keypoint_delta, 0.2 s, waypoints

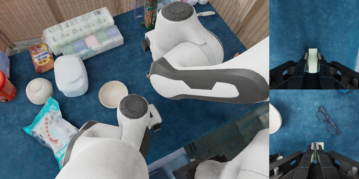R 97 678 318, 2 100 -3, 91 0 42, 2. L -7 805 140, -1 100 -4, 43 -3 -90, 17. Camera 836, 0 92 38, 100 0 0

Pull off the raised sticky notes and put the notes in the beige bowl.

R495496503501500509493500505 L502501512496502525511500494
